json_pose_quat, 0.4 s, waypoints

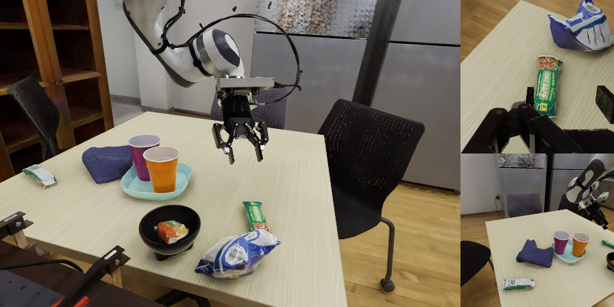R 556 -208 136, -61 -42 -67, -57 82 0, 68. Camera -2 -345 421, 86 28 -43, 33 -94 5
{"arm": {"position": [0.556, -0.208, 0.136], "rotation": [0.388, 0.271, -0.872, 0.123], "gripper": 0.068}}

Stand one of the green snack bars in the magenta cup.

{"arm": {"position": [0.544, -0.238, 0.051], "rotation": [0.383, 0.191, -0.900, 0.079]}}
